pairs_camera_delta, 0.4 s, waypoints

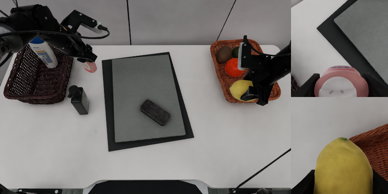R 317 -24 633, -20 42 89, 24 -86 46, 54. L -198 -138 653, 22 15 96, 85 46 -26, 47. Camera 688, 0 -49 -87

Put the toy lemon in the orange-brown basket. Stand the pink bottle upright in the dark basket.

R: position x=+54 y=-48 z=+54 rotation rx=-0.8 ry=+6.1 rz=+12.2 grip=-40 | L: position x=-93 y=-28 z=-12 rotation rx=+0.2 ry=-8.0 rz=-14.0 grip=-43
